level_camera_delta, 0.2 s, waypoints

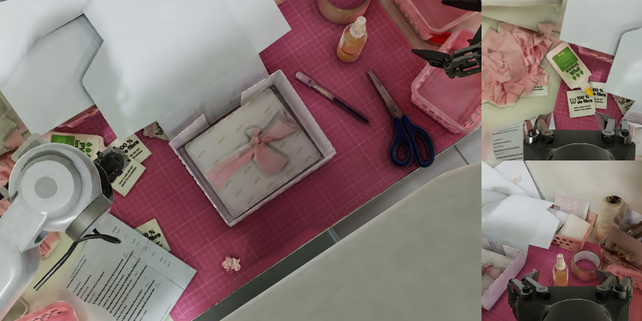R 275 867 383, -67 61 42, 54 0 84, 89. L -213 955 170, -9 98 20, 67 -10 74, 71. Camera 1068, 0 98 21, 100 0 0

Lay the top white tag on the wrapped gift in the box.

L510518510487493494499
